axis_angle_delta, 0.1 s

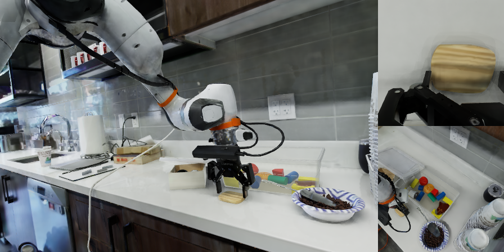R 609 -205 8, 5 -1 -100, 2 100 0, 87. Camera 0 -520 279, 80 60 -6, 59 -80 -10

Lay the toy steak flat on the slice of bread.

position: 0.0 0.0 0.3; rotation: -0.11 0.83 -0.55 0.2; gripper: 8.8
